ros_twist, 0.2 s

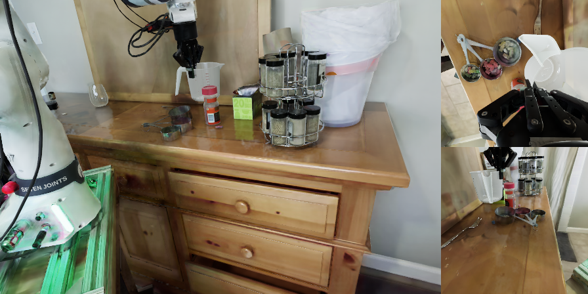R 315 -414 170, 7 -5 -100, 57 -82 8, 4. Camera -594 -209 350, 85 -26 -45, -34 -94 -9

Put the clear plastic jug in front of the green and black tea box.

twist: {linear: {x: -0.012, y: -0.031, z: -0.104}, angular: {x: 0.01, y: 0.00, z: 0.02}}
gripper: {position: 0.000}
